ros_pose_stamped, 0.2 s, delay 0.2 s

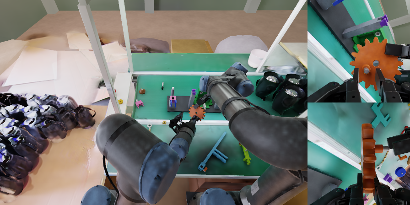R 496 -234 198, -14 56 -82, -64 58 51, 15. L 419 -208 177, 81 -39 -45, 24 -47 85, 27. Camera -85 -1 914, 65 2 -76, 3 -100 -1
right_pose: {position: {x: 0.4964, y: -0.2337, z: 0.1977}, orientation: {x: -0.349, y: 0.887, z: 0.299, w: 0.037}}
right_gripper: {position: 0.0153}
left_pose: {position: {x: 0.4187, y: -0.2078, z: 0.1768}, orientation: {x: 0.784, y: 0.328, z: 0.350, w: 0.394}}
left_gripper: {position: 0.0269}

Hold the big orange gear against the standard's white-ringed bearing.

right_pose: {position: {x: 0.4964, y: -0.2339, z: 0.1975}, orientation: {x: -0.349, y: 0.887, z: 0.299, w: 0.037}}
right_gripper: {position: 0.0003}
left_pose: {position: {x: 0.3990, y: -0.1991, z: 0.1963}, orientation: {x: 0.785, y: 0.328, z: 0.349, w: 0.394}}
left_gripper: {position: 0.0268}
